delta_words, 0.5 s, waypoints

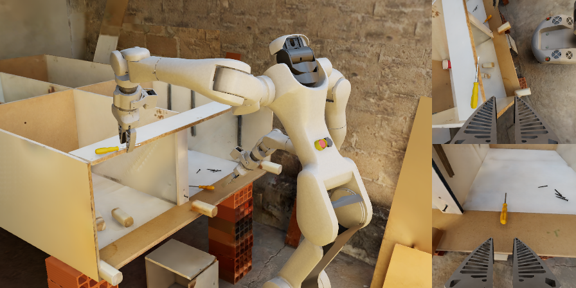R 54 963 2056, -54 75 38, 56 -2 83, 41. L -296 505 1379, -16 89 42, 55 44 -71, 37. Base. Camera 1057, 0 34 94, 100 0 0

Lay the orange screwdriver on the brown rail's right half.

R right 1 tipaway 0 open 2 L left 1 away 1 tipaway 0 open 1 B522511491
